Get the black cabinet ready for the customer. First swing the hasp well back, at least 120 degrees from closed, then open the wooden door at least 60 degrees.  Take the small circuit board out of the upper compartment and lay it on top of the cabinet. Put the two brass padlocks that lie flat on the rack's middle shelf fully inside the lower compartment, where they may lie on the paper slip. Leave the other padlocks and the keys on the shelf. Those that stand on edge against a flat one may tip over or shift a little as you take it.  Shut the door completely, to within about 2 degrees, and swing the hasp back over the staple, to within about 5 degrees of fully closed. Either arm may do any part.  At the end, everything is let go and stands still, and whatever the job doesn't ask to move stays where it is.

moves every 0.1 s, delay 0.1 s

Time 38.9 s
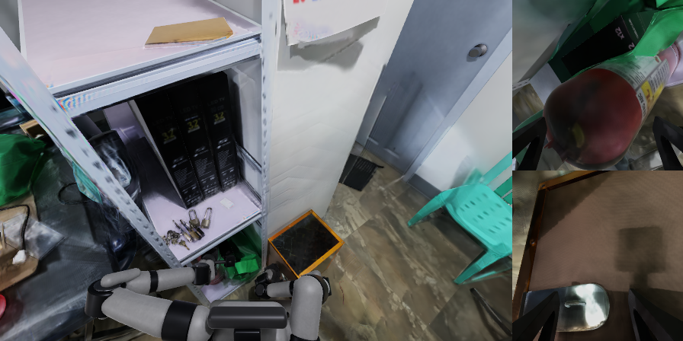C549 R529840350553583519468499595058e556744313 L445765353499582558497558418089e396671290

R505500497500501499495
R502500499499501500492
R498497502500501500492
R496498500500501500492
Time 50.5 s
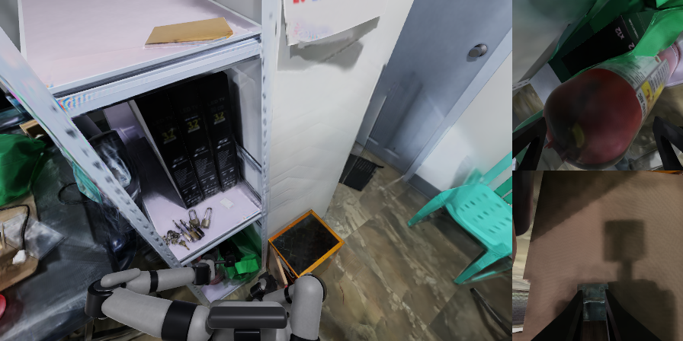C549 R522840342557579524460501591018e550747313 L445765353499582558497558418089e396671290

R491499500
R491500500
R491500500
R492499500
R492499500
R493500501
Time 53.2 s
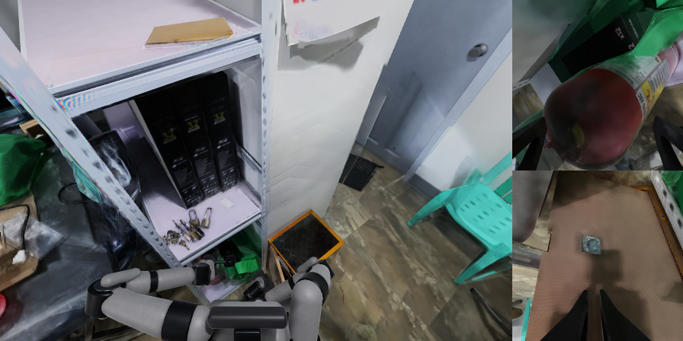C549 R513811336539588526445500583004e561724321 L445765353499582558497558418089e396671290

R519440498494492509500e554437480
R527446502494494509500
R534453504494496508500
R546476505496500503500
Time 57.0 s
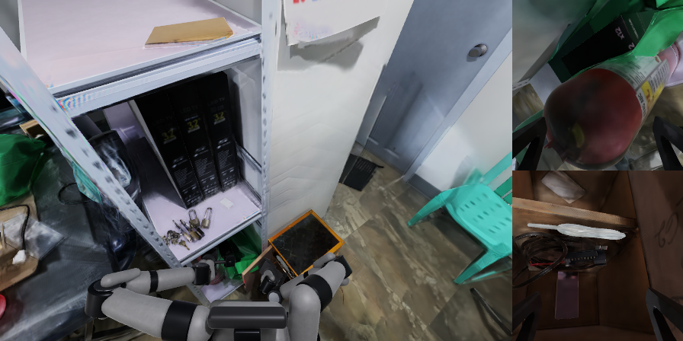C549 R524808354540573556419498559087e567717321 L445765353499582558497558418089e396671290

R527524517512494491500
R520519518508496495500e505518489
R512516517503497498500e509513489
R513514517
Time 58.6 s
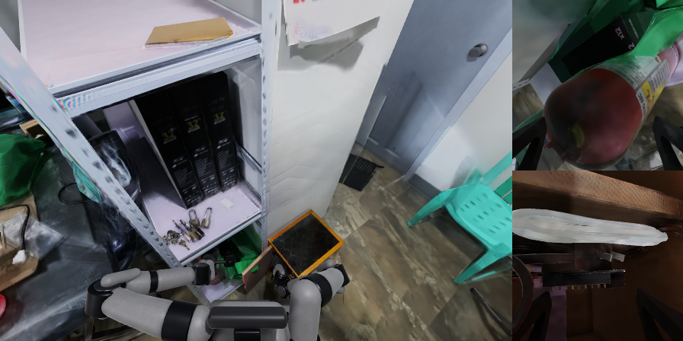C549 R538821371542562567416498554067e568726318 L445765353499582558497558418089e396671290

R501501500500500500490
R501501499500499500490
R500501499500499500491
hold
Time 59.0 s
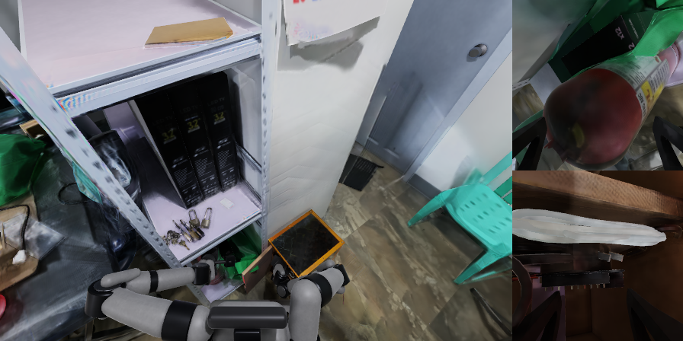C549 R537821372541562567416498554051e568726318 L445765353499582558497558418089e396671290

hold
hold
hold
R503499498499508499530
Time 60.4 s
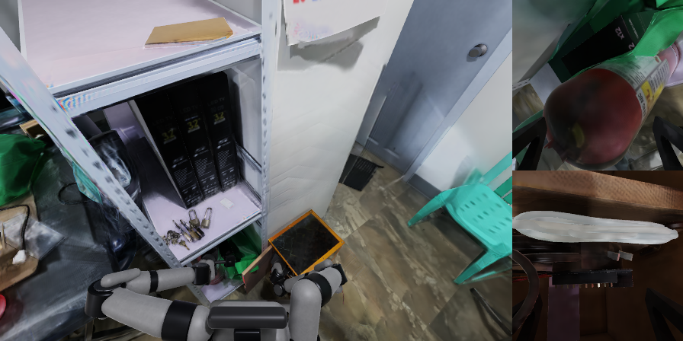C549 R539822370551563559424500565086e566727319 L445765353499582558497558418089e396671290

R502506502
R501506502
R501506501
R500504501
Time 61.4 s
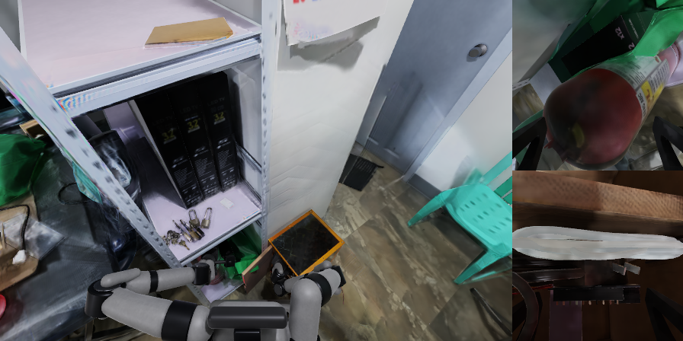C549 R540824371551562559424500565086e565729318 L445765353499582558497558418089e396671290

hold
R500501502
R501502503
R501502502500500500495
R500501500500500500495
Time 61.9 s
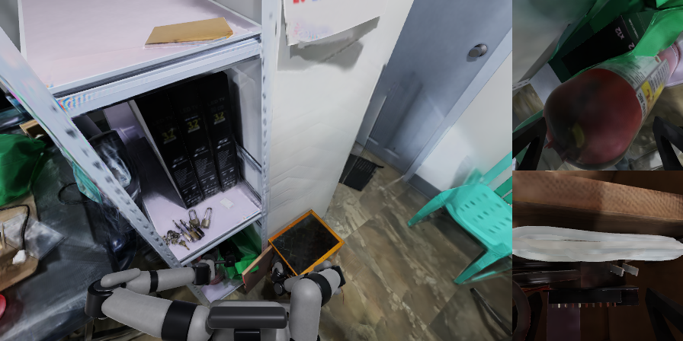C549 R541825372551562559424500565085e565729318 L445765353499582558497558418089e396671290

R499501499500500500490
R499500500500500500490
R500500500500500500490
R501500500500500500490
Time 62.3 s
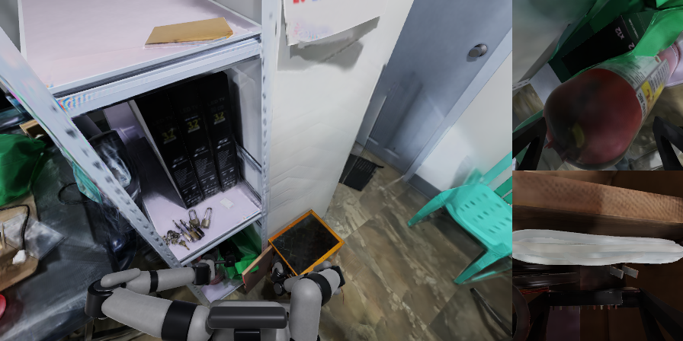C549 R540825372551562559424500565071e565730318 L445765353499582558497558418089e396671290

R500500500500500500490
R501500500500500500495
R501500500500500500495
R500500500500500500495
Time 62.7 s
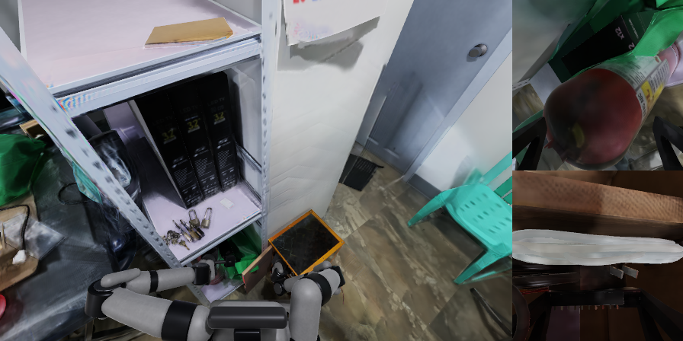C549 R540825372551562559424500565070e565729318 L445765353499582558497558418089e396671290

R499500500500500500505
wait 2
R495491495
R490482490
R476478475499499502500
R469476469499499502500
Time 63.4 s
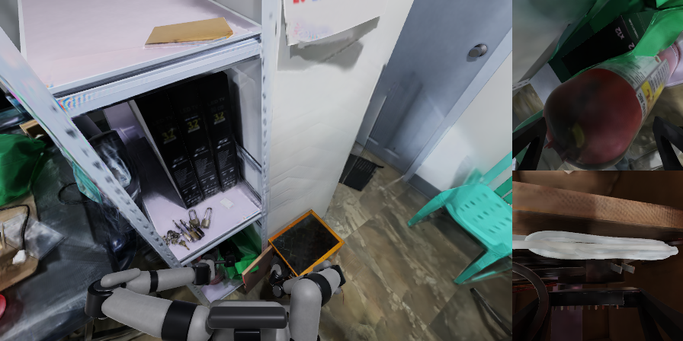C549 R536821366550564558424501565070e565728319 L445765353499582558497558418089e396671290

R463477460495495505500
R458476459492492508500
R471460472495491505500
R486448482499492501500e518469499
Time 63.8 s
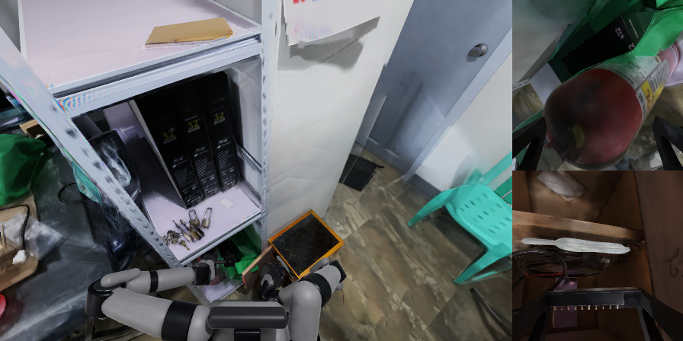C549 R520811349539574556418500557070e567721320 L445765353499582558497558418089e396671290

R498438495504493498500e523463494
R504437499505495497500
R517444513506496496500
R527453521506497496500
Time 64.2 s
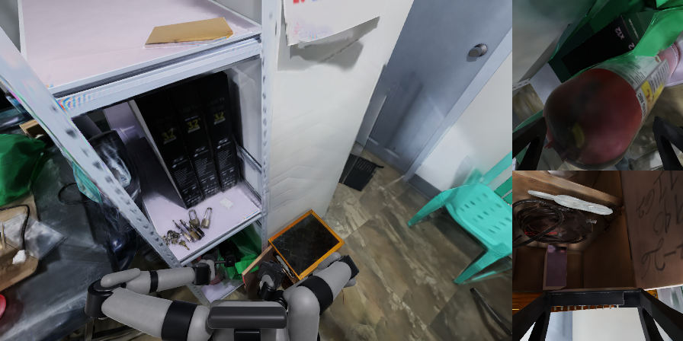C549 R520787348535570562413499549070e574707318 L445765353499582558497558418089e396671290

R541477532505499497500e531468469
R549496538504500498500e531482465
R546508532
R540512521499502497500
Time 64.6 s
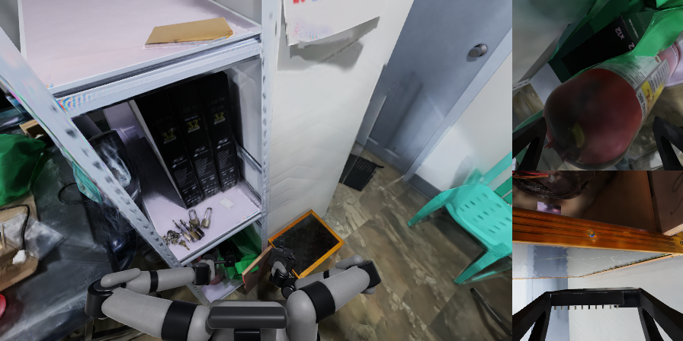C549 R536782363536564568412499547070e582695310 L445765353499582558497558418089e396671290

R523513513
R513513510
R506511501500500501520e503508497
R502504500500500501520e503505497
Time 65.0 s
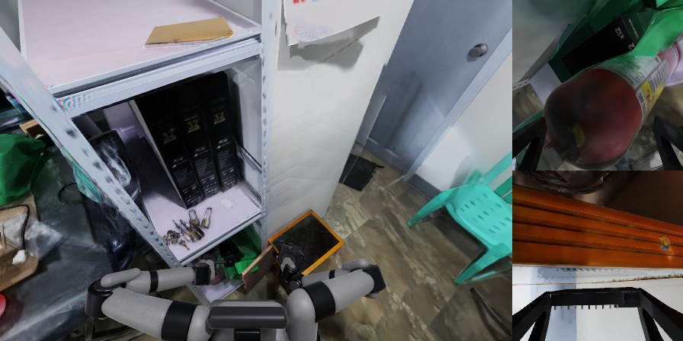C549 R543787367537564567412500548076e584695308 L445765353499582558497558418089e396671290

R500500500500500500513
R499500499
R498499499
R498499499
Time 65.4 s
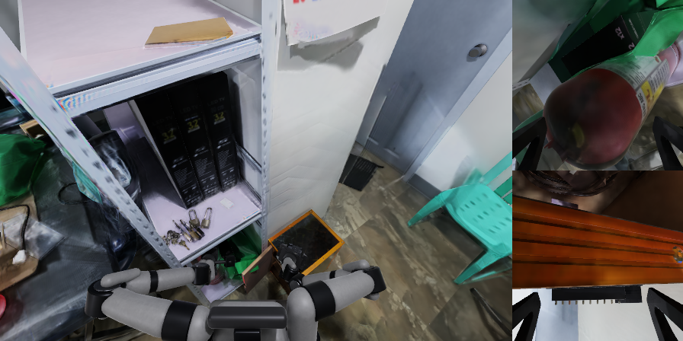C549 R543787367537564567412500548089e584696307 L445765353499582558497558418089e396671290

hold
hold
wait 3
R497486494
R494471489
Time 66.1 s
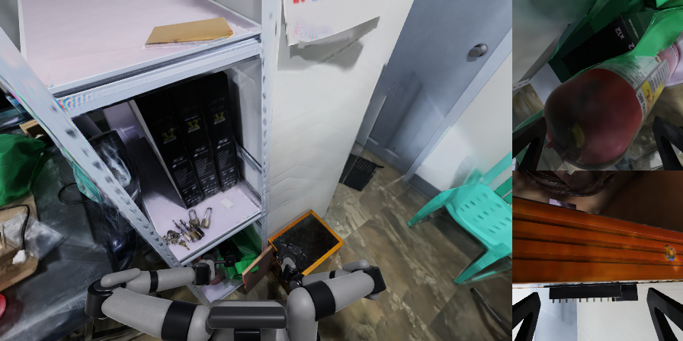C549 R541784364536566567412499548089e585692305 L445765353499582558497558418089e396671290

R485454491496497499500
R479444496493495498500
R472440498491494499500
R471440499491493499500
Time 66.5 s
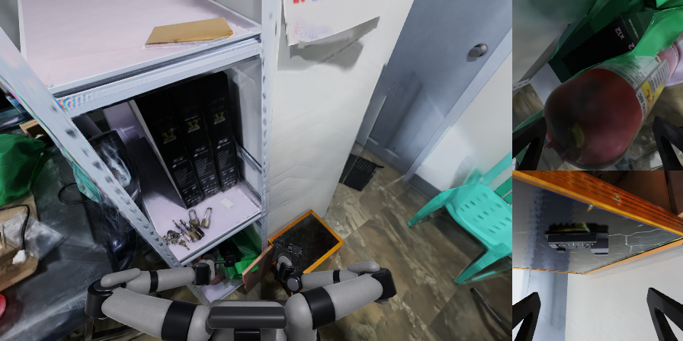C549 R532767361531572562409505540089e586682301 L445765353499582558497558418089e396671290

R470442496491492499460
R470443494491491500460
R470444492492491501471
R470445491492492501492
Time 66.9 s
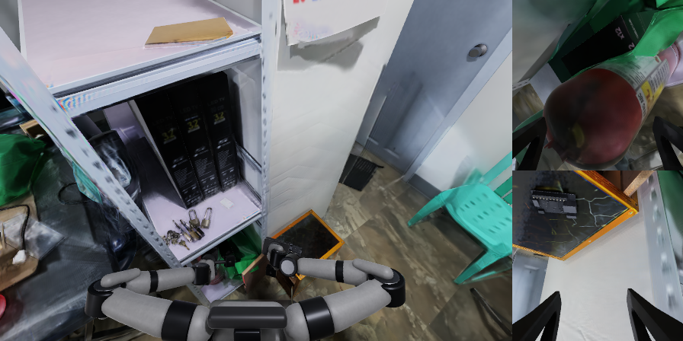C549 R518744359523581554404509527045e584670296 L445765353499582558497558418089e396671290

R469445490493492501500
R467444490494492502500e486472496
R465446488494492502500e484473500
R465445492495494503500
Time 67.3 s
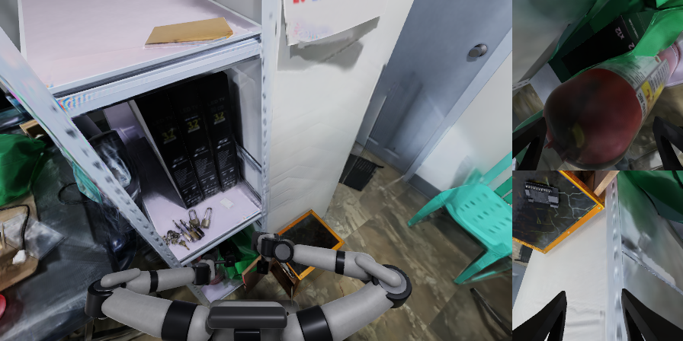C549 R504722354513587547401507514045e580660295 L445765353499582558497558418089e396671290

R462447494495495503500
R459451494494495504500
R453455498494496504500
R450459502493497504500e463481523
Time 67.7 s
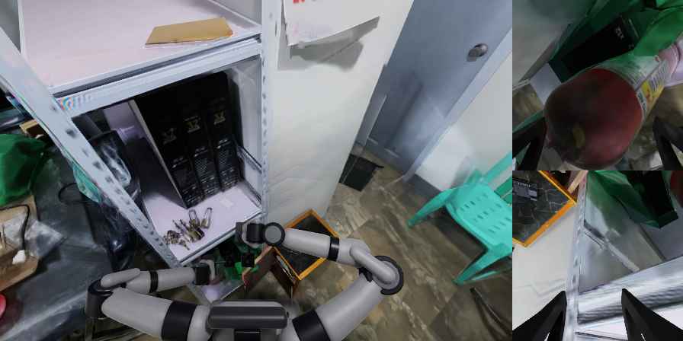C549 R488702352505591540400502508045e571653302 L445765353499582558497558418089e396671290

R444467505492498504500e454483526
R440469507494499503500
R436481506492500502500
R434489508491501501500
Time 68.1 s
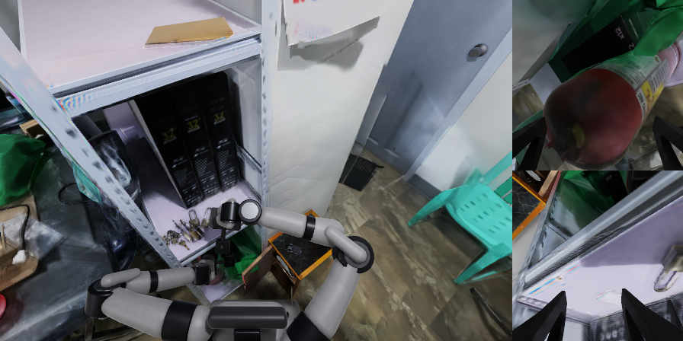C549 R466690357500595531400498508045e553649313 L445765353499582558497558418089e396671290

R443499504492501499500e441496517
R453506500493501498500e449495506
R475504499497500498500
R491501499
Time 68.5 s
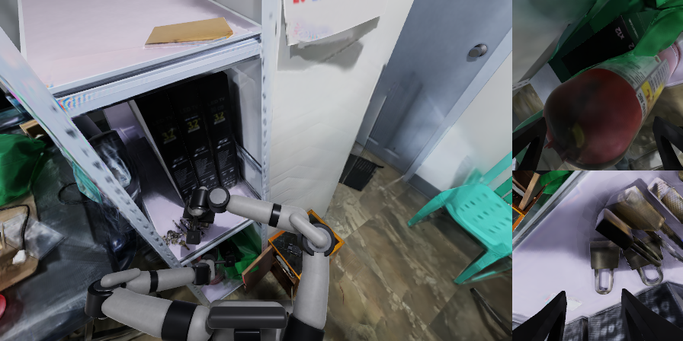C549 R448690359502597522400499510046e536649319 L445765353499582558497558418089e396671290

hold
hold
hold
R501512503
R501524507
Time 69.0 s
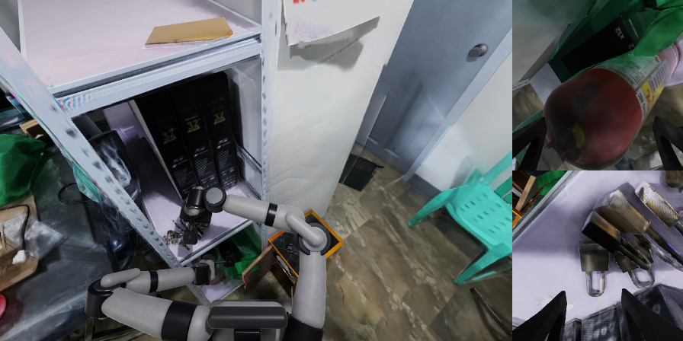C549 R448691359502598522400500509046e534649320 L445765353499582558497558418089e396671290

R501528507
R500524506e498497495
R500520504e496494492
R500513502
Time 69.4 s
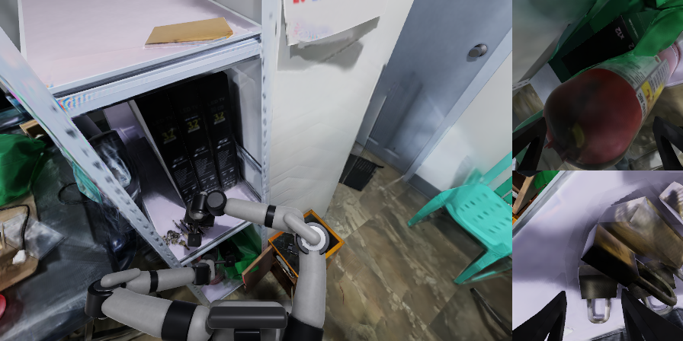C549 R449702361503598522400501510045e534650320 L445765353499582558497558418089e396671290

R498506500500499501464
R499502500500499500464
R499500500500500500478
R499501500500500500479
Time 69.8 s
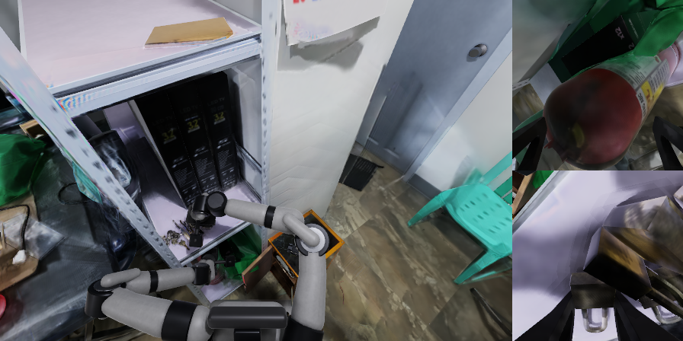C549 R449703362502598522400500509032e533649319 L445765353499582558497558418089e396671290

R499501500500500500479
R499501500500500500479
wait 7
R500486501
R500472502
R515466497503505499490
R529468490506510498490e517474465
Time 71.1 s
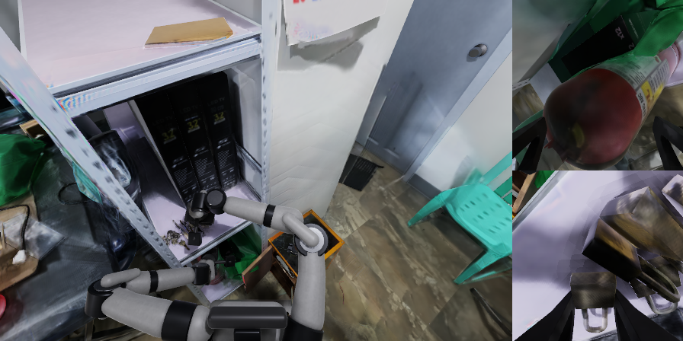C549 R449697361503597522401500510032e535646315 L445765353499582558497558418089e396671290

R548481481508515496490e529469450
R557491476510519496490
R557505473509519497490
R554514475507518499490
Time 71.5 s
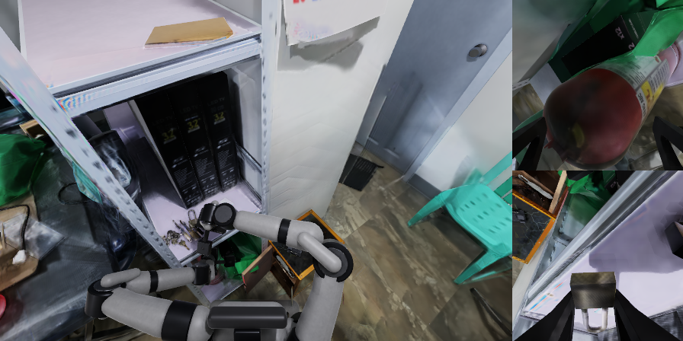C549 R470696351516594530406506533032e544638300 L445765353499582558497558418089e396671290

R546530479503515501490
R539539483500513502490
R531548488497511503490
R525551491495509504490
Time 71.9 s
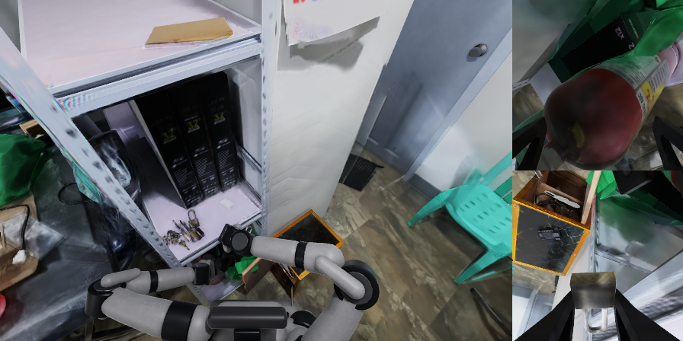C549 R486713343521594526413506550032e552638290 L445765353499582558497558418089e396671290

R521554494494508505490
R519558495493508506490e513517525
R517559497494507506490e511521531
R515560497494506506490
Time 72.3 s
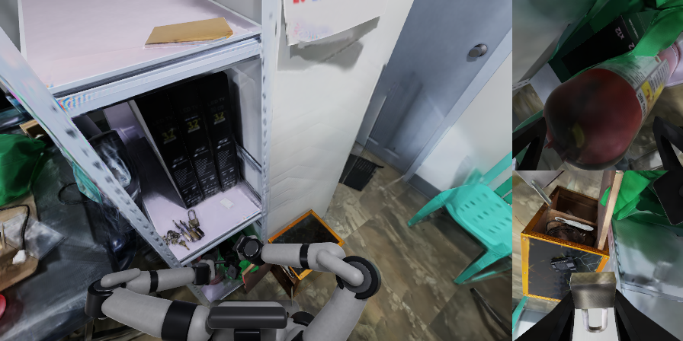C549 R495737341516597516419504559032e556643297 L445765353499582558497558418089e396671290

R513561497494506505490
R511561498494506506490
R512561500495506506490
R513562501496506505490
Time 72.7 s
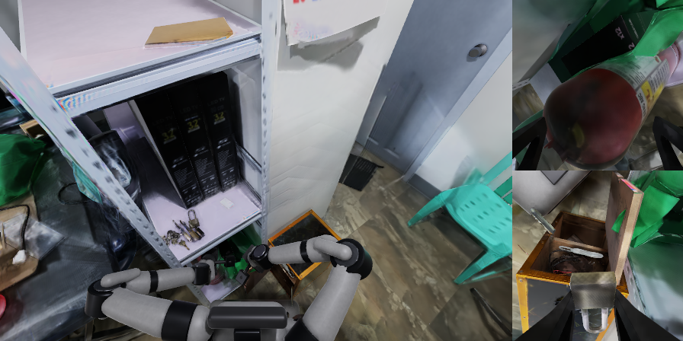C549 R501762339510599506424503565032e558655311 L445765353499582558497558418089e396671290

R512562500497506505490
R511562500498506505490e512553529
R512563499499507504490e514558525
R513565497498507504490
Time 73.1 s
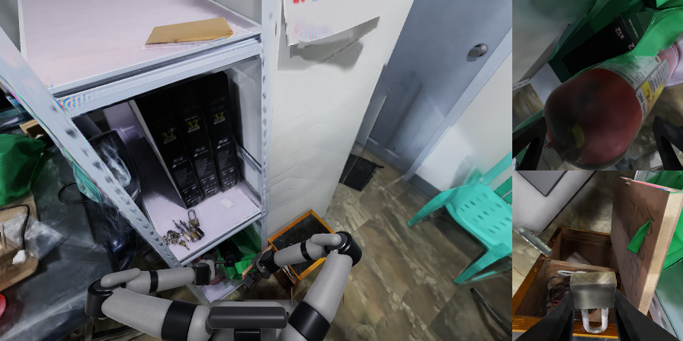C549 R505787340504600504429500571032e560673322 L445765353499582558497558418089e396671290

R513565498499507503490
R511564501501506503490
R511564501502506502490e507561504
R512565501502506501490e507562498
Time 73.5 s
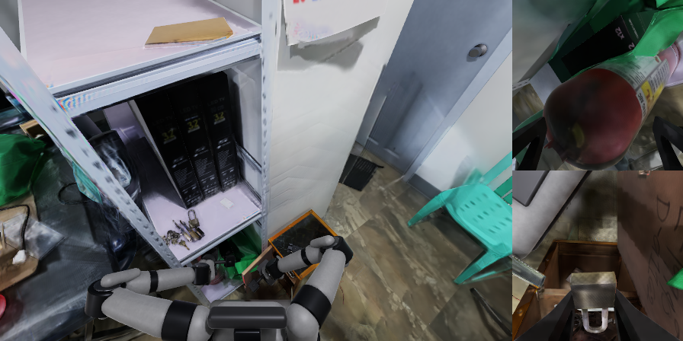C549 R511814340501600505435497576032e562695327 L445765353499582558497558418089e396671290

R512565503502507500490
R514564508504507498490
R512561512505506496490
R513560514506505494490
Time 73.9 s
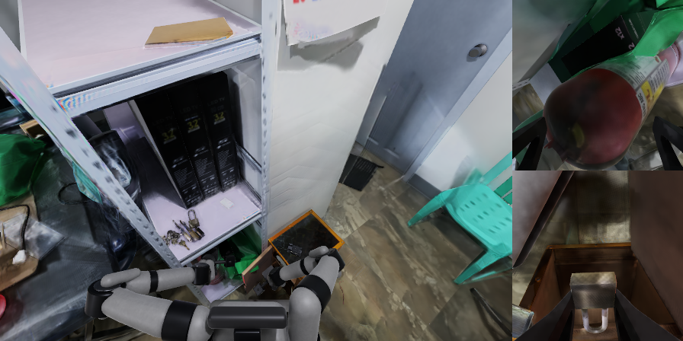C549 R517839343505599510441495581032e560718326 L445765353499582558497558418089e396671290

R520556520509502490490e480551488
R525552524512500487490e475550485
R526546521513494482490
R524540519514488479490
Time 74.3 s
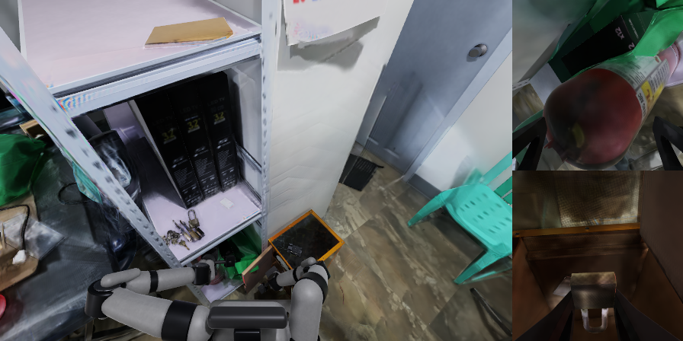C549 R528860355523593528438492578032e549736322 L445765353499582558497558418089e396671290

R512529514511484481490
R506523507508484483490
R507517507505491489490
R508514506502499494490
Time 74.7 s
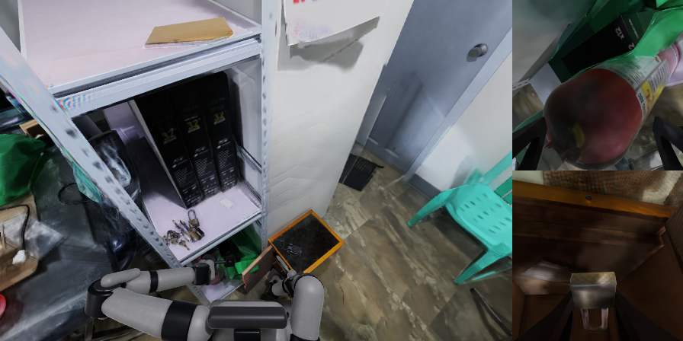C549 R533870361536581547422499563032e533749315 L445765353499582558497558418089e396671290

R510512507500503497490
R509510509500504499490
R505511505499504501490e518512502
R508508506500503500490e527511501
